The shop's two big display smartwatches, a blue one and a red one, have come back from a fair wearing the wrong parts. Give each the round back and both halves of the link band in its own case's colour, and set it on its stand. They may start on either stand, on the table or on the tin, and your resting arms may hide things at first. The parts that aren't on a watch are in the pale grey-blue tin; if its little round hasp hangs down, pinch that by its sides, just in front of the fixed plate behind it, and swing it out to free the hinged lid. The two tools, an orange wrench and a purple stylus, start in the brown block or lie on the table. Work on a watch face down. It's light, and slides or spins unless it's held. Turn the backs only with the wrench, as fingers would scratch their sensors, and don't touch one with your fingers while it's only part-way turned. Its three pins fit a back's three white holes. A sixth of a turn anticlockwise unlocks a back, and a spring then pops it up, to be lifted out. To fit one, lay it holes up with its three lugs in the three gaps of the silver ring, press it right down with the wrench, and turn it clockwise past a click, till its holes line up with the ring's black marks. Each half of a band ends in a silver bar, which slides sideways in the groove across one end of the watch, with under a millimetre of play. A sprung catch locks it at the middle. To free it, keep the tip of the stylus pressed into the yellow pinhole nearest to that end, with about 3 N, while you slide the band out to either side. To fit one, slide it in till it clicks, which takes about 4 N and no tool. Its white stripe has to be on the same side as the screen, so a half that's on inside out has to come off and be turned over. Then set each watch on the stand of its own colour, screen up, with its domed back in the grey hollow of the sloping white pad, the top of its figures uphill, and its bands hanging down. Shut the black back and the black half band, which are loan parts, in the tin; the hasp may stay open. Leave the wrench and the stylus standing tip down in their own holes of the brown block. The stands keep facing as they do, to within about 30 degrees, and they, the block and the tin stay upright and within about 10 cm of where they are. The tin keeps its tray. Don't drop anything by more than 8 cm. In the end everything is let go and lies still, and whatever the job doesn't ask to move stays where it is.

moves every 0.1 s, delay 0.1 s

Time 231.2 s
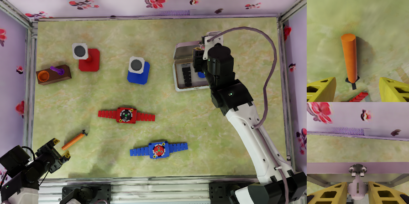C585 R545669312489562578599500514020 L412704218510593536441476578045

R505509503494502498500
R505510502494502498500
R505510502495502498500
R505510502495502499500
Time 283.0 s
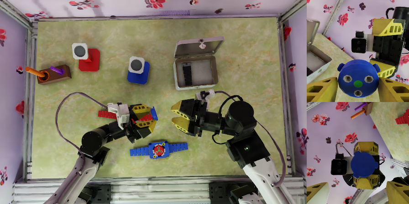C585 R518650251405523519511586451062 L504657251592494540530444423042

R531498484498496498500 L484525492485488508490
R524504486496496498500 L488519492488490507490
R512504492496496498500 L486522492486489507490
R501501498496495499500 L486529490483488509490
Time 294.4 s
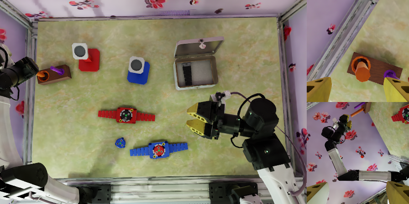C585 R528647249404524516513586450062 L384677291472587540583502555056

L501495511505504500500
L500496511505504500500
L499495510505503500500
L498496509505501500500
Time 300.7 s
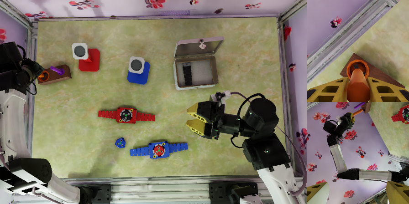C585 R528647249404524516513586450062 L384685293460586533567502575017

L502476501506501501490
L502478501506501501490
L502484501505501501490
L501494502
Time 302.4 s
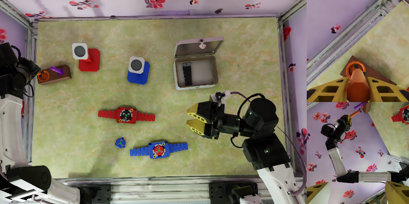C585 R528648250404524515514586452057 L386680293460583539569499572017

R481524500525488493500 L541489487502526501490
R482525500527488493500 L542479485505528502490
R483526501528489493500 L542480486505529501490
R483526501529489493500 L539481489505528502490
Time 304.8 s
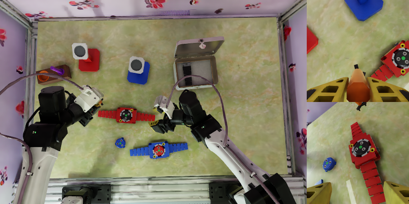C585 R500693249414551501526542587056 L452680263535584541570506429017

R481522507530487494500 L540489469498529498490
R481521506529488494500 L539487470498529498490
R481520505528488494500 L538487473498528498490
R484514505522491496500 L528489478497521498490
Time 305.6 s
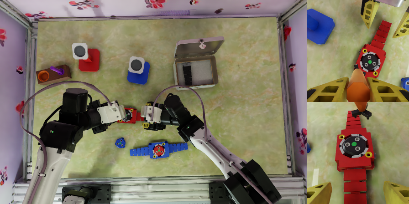C585 R492705251418557506510504599056 L470678254548585523531509405017

R488507500505498500500 L515497484494511497490
R492503500505499500500 L512500486494508497490
R494502500504499500500 L510503488494506497490
R495503498503499500500 L510504488494505497490
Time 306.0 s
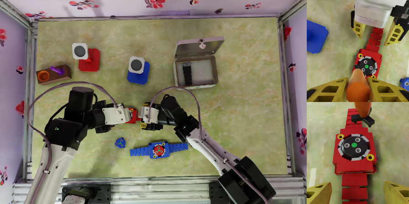C585 R490707251418557507509501600056 L473679253549585519522509403017

R495504497 L510506488494505497490
R496504496 L509506488493505497490
R496505496 L508505488493504497490
R496505496 L507504489494503497490
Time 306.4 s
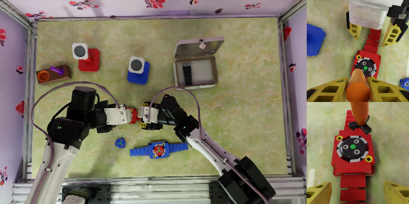C585 R489706251418556508509500600056 L475680253550585517519509402017

R496505495 L507502488494503497490
R496505495 L506501488494502497490
R497506496 L506501489494502497490
R500506497 L505502489494502498490
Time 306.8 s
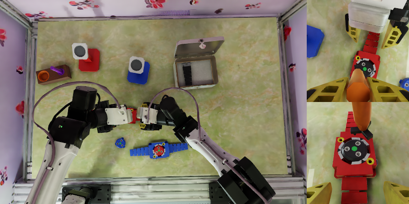C585 R488706251417556507508499600056 L475680253551585516518508402017

R502506499 L503502491495501499490
R502504499 L501501493496501500490
R502503499 L500500496
R502503498 L499500498
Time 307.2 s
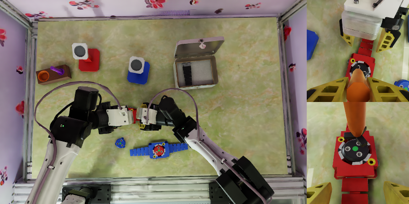C585 R488707250418556508508498600056 L476681251552584512516504401017

R502503498
R501502499 L500498502
L500497502
L500497502
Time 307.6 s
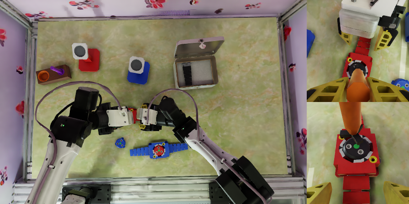C585 R488708250418557507508499600056 L476681250552585511516503401017

L500497503
L500497503
L500498502
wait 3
R498503500 L498502502500499500490
R497507501499499499500 L497505503
R495509501 L497507504
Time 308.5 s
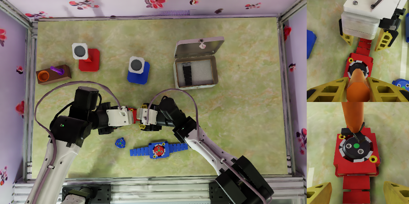C585 R488709250418557507508499600056 L476681250552584511516503401017

R493508501499498499500 L497509503499498500490
R492501502 L498508502
R491497504 L498509502
R492497503501498501500 L497511502
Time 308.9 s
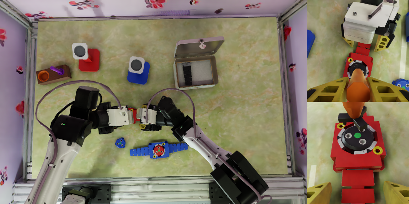C585 R488713249419559505508502600056 L476681250552585511516503401017

R493499503500498500500 L497513502499499500490
R493500502 L497515502
R493498501 L497514501
R494497500 L497512501
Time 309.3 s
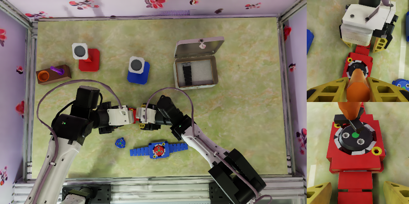C585 R488715250420559505507502600056 L476683250552585510516501401017

R494496500500499501465 L497510501
R495496500500499501465 L498509502
R495496500500499500482 L498508502
R496496500500499500486 L498506502
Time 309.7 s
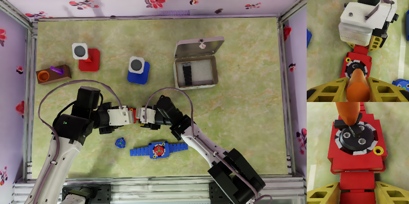C585 R487715250419559505507501600035 L476684250552585509516501401017

R497496500500499500486 L498503503
R498497500500499501486 L499502502
R499497501
R499497501
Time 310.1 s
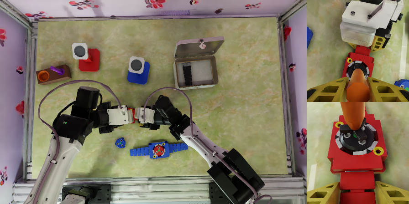C585 R487715250420559504506502600035 L476685251552585511517502401017

R499498500
R499499500500500501490
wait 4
L499500500499499500490
L497500501
L497500501
L497499501
L499498500
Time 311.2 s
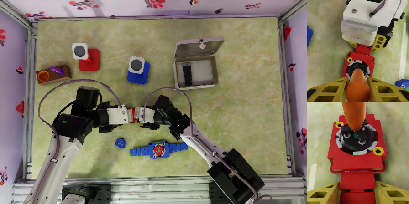C585 R486715250420559504506502600035 L475686251552585510517502402017

L499498500
L499498500
L499498500
L500498500
L500498499
L500498500
L500498500
L500498500
L500498500
L500498500
L500498500
L500498500
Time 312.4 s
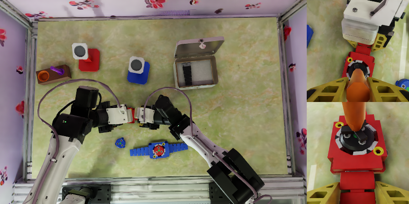C585 R486714250419559504506502600035 L475686251552585511518501402017

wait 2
L500500500499500501490
L499501500
hold
L499503500
L499503500
L499503500
L499504501498500501490
L499506501
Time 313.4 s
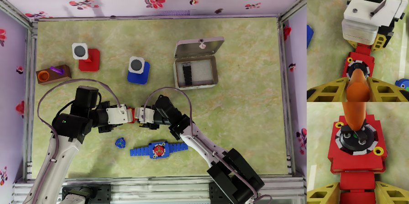C585 R486714250419559504506502600035 L475686251552585510518501402017

L500505501
L499502500
L500502501
L500504501499500501490
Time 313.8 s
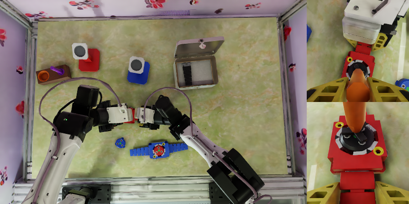C585 R486715250419559504506502600035 L475687251552585509518500402017

L500506502498500501490
L500507502
L500505501
L500502500
L500502500
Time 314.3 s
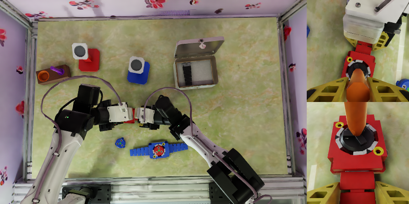C585 R486715250419559504506502600035 L475688252551585508518498402017

L500502500
L500502500
L500502500
L500502500
hold
L500502500
L500502500
L499502500
L499502501
hold
L501501505499493500490
L502500509499485500490
L501500509499478501490
L499500507501474501490
L498500505502472501490
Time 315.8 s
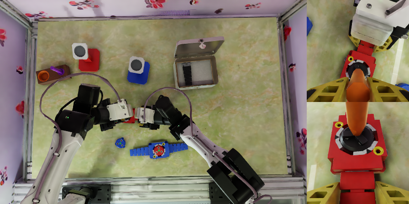C585 R486715250420559504507502600035 L475688253550586511529495405017

L497500505503471501490
L497500505502470501490
L497500505502469501490
L496501504502469501490
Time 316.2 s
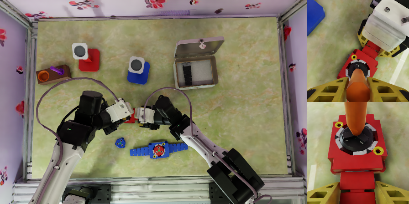C585 R486715250420559504507502600035 L475688253545586523552496414017

L495501503502469501490
L494501503502468500490
L494501502501468500490
L493501502501467500490
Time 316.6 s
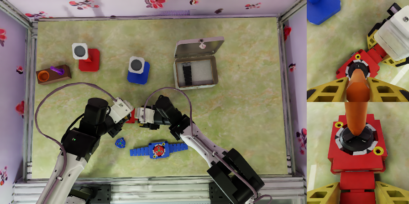C585 R486715250420559504507502600035 L475688253536587534572498431017

L493501501501468500490
L492501500501468500490
L492502499502468500490
L495502497502475500490
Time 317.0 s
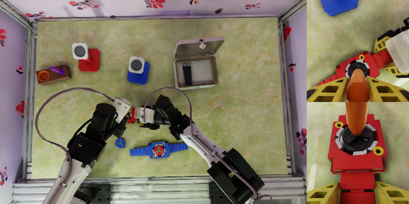C585 R486715250419559504507502600035 L474688253525587542588498452017

L499502496502483500490
L499502496501489499490
L499502496501493499490
L498498495502495498490
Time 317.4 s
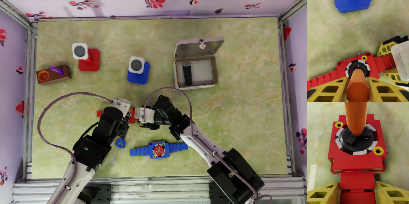C585 R486715250419559504507502600035 L474688253517587546594500465017

L498495494503496498490
L498492493504497497490
L498489493505497497490
R501500502 L498483493507498496490
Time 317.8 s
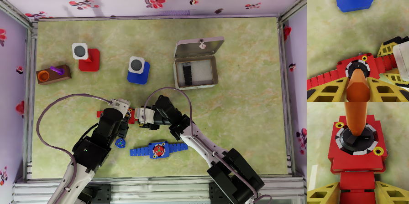C585 R486715249419559503505502600035 L474688253517587547594499467017

R501500504 L498478494508498496490
R502501504 L499480495508498496490
R502500504 L499481495507498496490
R502500504 L498482496507498496490
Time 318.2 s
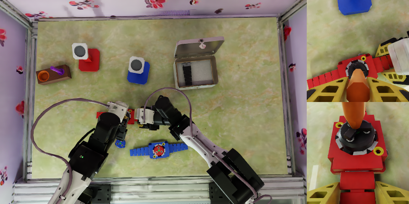C585 R486714249419558502505503600035 L473685251518585550595499467017

R502500504 L498481496507498496490
R501500503 L498480496507498496490
R501500503 L498480497507498496490
R500499502 L498481496507498496490
